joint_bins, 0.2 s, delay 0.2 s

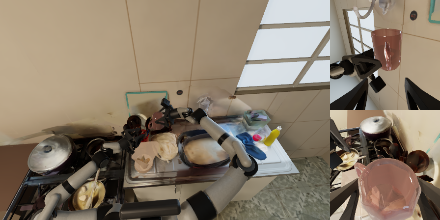R joints -86 58 -63 -97 75 19 -50, 487 -42 544, 21 88 -42, 97 -24 0, 69. L joints 47 107 89 -142 -63 -3 8, 410 58 517, 60 -80 0, 80 60 0, 47. Camera -129 -46 1221, 70 -4 -71, -8 -100 -2

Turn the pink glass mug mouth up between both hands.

128 128 128 128 128 128 128 79 127 143 125 134 128 138 125 137
